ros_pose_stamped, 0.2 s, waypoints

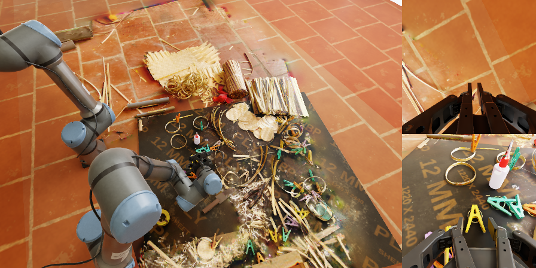R 486 -87 25, 5 70 -71, 100 -8 0, 48. L -183 812 278, 0 0 -100, -86 50 0, 12. Camera 311 -507 1051, 23 47 -85, 89 -45 0
right_pose: {position: {x: 0.4856, y: -0.0870, z: 0.0253}, orientation: {x: -0.678, y: -0.628, z: -0.279, w: 0.260}}
right_gripper: {position: 0.0478}
left_pose: {position: {x: -0.1827, y: 0.8124, z: 0.2776}, orientation: {x: 0.498, y: -0.867, z: -0.001, w: 0.002}}
left_gripper: {position: 0.0120}

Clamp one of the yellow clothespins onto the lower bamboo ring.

right_pose: {position: {x: 0.4862, y: -0.0860, z: 0.0182}, orientation: {x: -0.675, y: -0.631, z: -0.279, w: 0.261}}
right_gripper: {position: 0.0476}
left_pose: {position: {x: -0.1828, y: 0.8124, z: 0.2776}, orientation: {x: 0.499, y: -0.867, z: -0.001, w: 0.003}}
left_gripper: {position: 0.0113}
